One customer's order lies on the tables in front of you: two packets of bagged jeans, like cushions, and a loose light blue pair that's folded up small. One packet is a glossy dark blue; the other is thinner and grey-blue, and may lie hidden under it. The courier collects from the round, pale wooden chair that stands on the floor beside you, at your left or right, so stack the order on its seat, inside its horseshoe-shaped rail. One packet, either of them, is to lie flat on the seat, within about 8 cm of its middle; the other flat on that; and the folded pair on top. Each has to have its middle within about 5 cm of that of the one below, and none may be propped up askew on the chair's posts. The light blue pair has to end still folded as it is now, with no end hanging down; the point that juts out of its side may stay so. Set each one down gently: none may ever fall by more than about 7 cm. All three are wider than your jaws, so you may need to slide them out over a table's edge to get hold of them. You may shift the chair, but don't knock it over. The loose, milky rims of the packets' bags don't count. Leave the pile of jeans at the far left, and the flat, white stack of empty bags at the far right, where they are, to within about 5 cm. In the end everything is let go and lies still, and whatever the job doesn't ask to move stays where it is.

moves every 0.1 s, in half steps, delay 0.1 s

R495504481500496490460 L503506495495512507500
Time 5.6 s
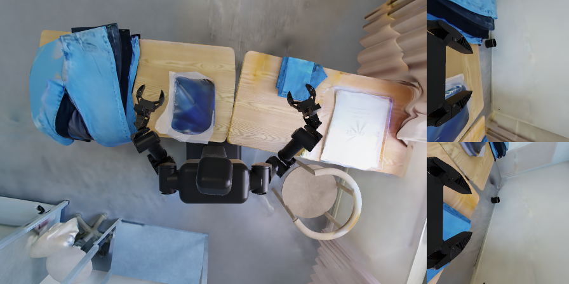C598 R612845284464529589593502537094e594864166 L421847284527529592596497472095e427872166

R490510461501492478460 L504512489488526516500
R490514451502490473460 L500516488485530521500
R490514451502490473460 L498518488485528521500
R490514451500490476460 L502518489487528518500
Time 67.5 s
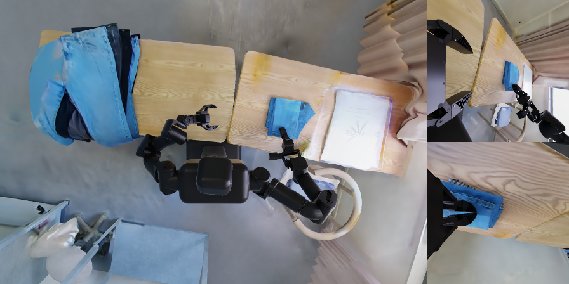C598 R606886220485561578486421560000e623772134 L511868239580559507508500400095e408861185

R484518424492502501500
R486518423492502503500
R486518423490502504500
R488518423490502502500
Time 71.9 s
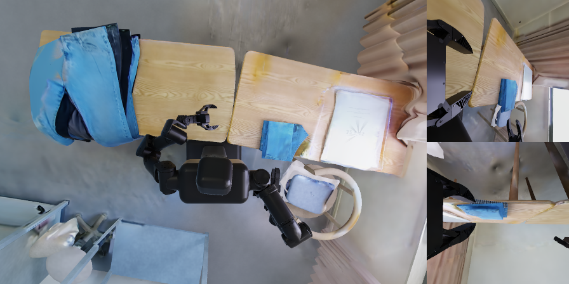C598 R598880159513534593504406533058e596774102 L511868239580559507508500400095e408861185

R500490551484490501460
R501500557488490500466
R503502556488492500480
R503502556488492500494
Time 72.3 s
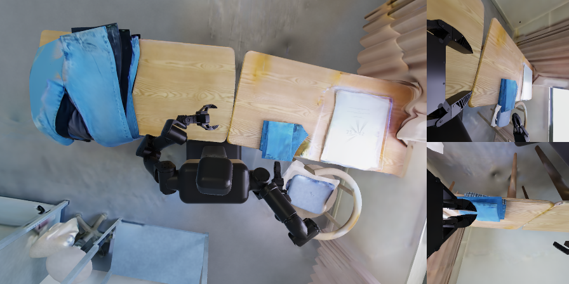C598 R599877171506547588501412547003e601763111 L511868239580559507508500400095e408861185

R501504557488490500500
R501504557488490502500
R499504557488492502500
R499504557488492500500
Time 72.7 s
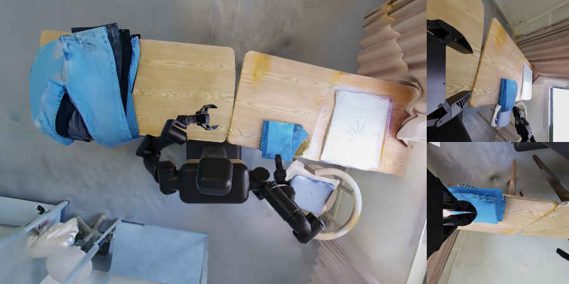C598 R600879182500556583499417556000e605760117 L511868239580559507508500400095e408861185

R499502559488490500500
R500508555490490500500
R498512551490492502500
R497526535494496501500
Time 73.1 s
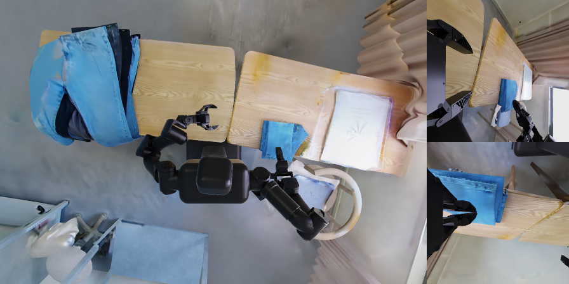C598 R600880191496563578496422563000e608759121 L511868239580559507508500400095e408861185

R496536525
R497538509
R498532500
R499520496
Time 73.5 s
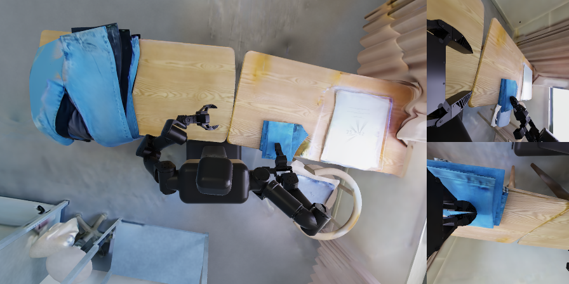C598 R600887197495564577494423564000e614767123 L511868239580559507508500400095e408861185

R501518492
R501516478
R499514468
R499514456494502501500
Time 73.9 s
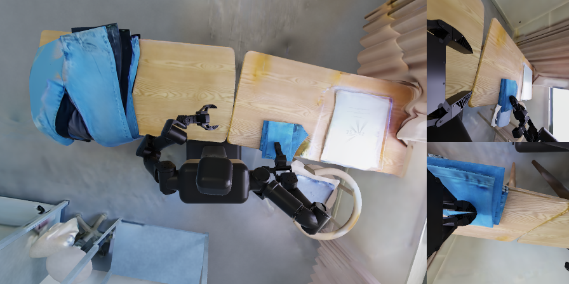C598 R599887198494562578494421561000e615769123 L511868239580559507508500400095e408861185

R500516447492502501500
R500516447492502501500
R502516447492502501500
R502516451492502501500
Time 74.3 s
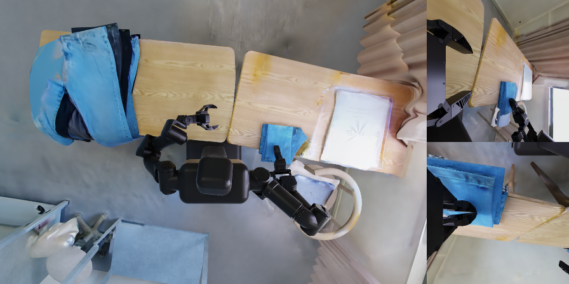C598 R599887192494561579494421561000e614768122 L511868239580559507508500400095e408861185

R503516453490504500500
R502508463490504500500
R502500473492502501500
R501470480496502501540
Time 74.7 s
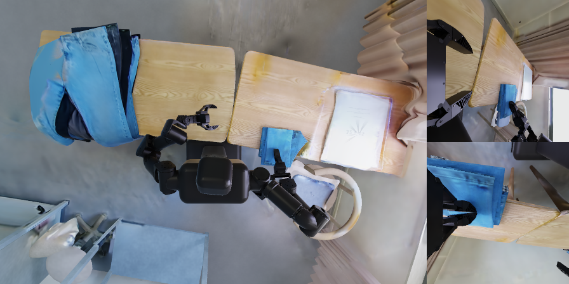C598 R599887187494563578494422563000e612765122 L511868239580559507508500400095e408861185

R504440485500502500540
R502452473506504501540
R505478455512508500540
R505494443514510500540
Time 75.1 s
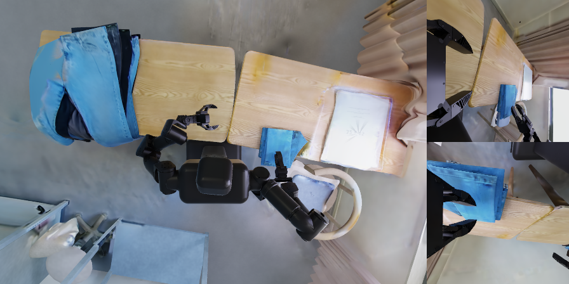C598 R599878182496560580496420560043e606757121 L511868239580559507508500400095e408861185

R505496441514510500540
R507496440514510500531
R507496440512510500518
R507498440512510500508
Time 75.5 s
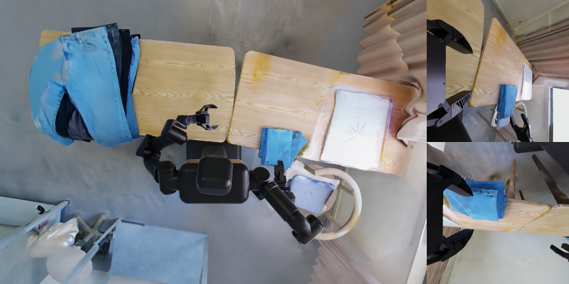C598 R600876172500551586499414551086e604760116 L511868239580559507508500400095e408861185

R505496443514510500500
R504502447514510500500
R502506451516508501500
R503520465516504501500
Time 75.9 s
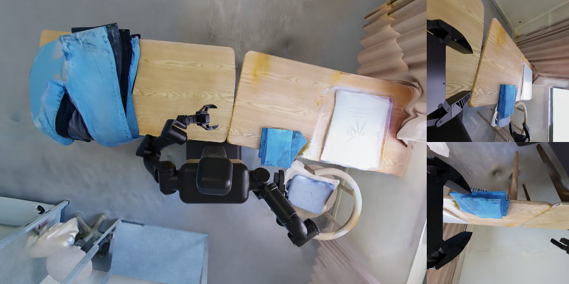C598 R601875160507540591502408540094e600766109 L511868239580559507508500400095e408861185

R502534473516504499500
R500540486516502499500
R497542494514500500500
R498536498512500498500e484560474
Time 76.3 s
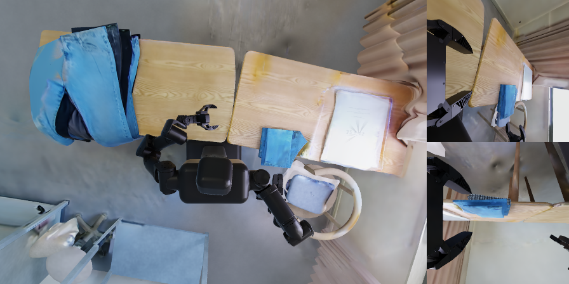C598 R602882155509529595502404529094e599778103 L511868239580559507508500400095e408861185

R498520498506500499500e483532480
R502516498506502499500
R500518498506500499500
R498518498506500501500
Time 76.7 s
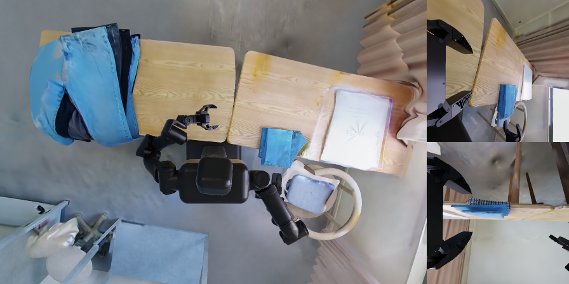C598 R602886155509524597501403524094e597786099 L511868239580559507508500400095e408861185

R499514496
R500514498504500499500
R498514498506500499500e480524487
R498514498e475526486
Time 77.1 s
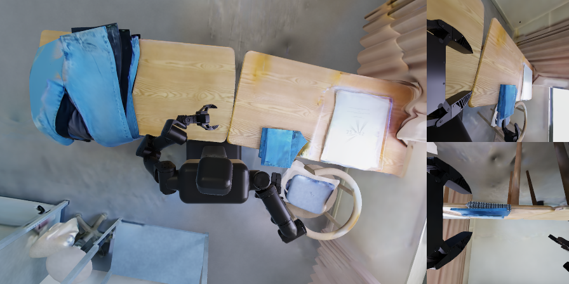C598 R602889155509519598501402519094e596792098 L511868239580559507508500400095e408861185

R504510499
R502504502
hold
hold
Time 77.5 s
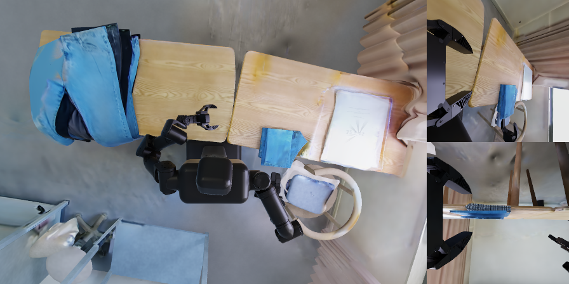C598 R602891155509518598501402518094e593794096 L511868239580559507508500400095e408861185

hold
R501502520502500500500
R503504544504500499500
R503500556
R503500556504500501500
R505500556506502501500
